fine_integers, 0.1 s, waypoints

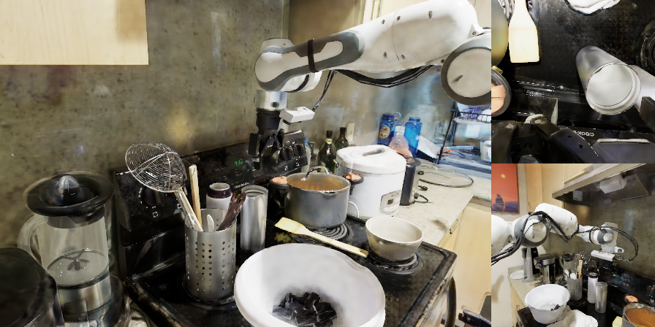R 746 -34 259, -1 2 -100, -12 99 2, 79. Camera 196 681 558, 63 -71 -31, -74 -67 3
74645,-3377,25853,1872,-31266,-255,7940

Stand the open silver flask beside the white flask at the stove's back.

done
